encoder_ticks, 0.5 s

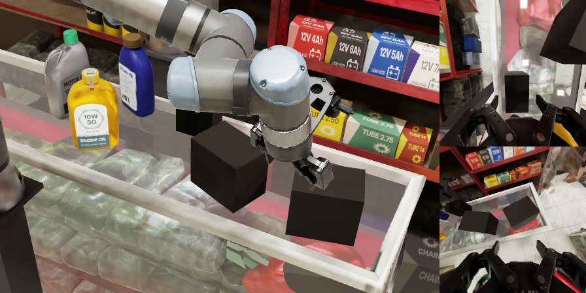R joints -76 -109 -90 -65 116 -60, 620 -255 223, -1 45 -89, 97 -23 -12, 87. L joints -123 -90 -125 -55 90 -34, 278 49 109, -1 0 -100, 0 -100 0, 88. Camera 838 -1043 894, -33 72 -61, 90 44 3
1179,811,1022,1312,3370,1362,87,647,1028,624,1417,3071,1666,88

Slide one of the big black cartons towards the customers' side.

1160,573,1112,1371,3519,1035,87,647,1028,624,1417,3071,1666,88
